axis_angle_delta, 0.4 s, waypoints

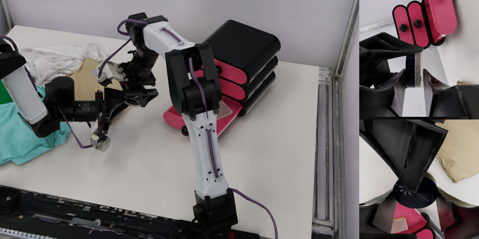R 343 -23 125, -5 40 -91, 77 59 22, 63. L 318 -3 124, 35 -93 -13, 15 19 -97, 26. Camera -659 -363 1048, 70 15 -70, 21 -98 0

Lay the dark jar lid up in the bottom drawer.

right position: 0.0 0.1 0.2; rotation: -0.18 -0.18 0.97 0.7; gripper: 5.0
left position: -0.1 -0.1 -0.1; rotation: -0.74 -0.04 -0.67 0.5; gripper: 1.0
